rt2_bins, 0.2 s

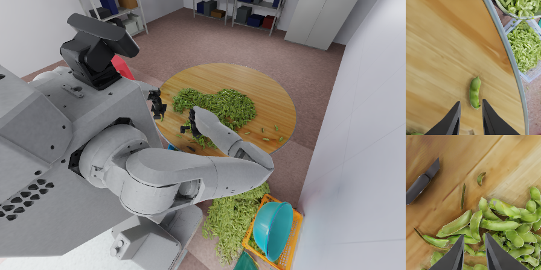R 456 -11 50, 0 1 -100, 74 68 0, 23. L 468 313 40, 0 0 -100, -57 82 0, 23. Camera -49 -379 906, 50 32 -80, 54 -84 0

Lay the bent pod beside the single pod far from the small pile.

0 127 128 126 128 128 128 189 128 128 135 128 127 128 188
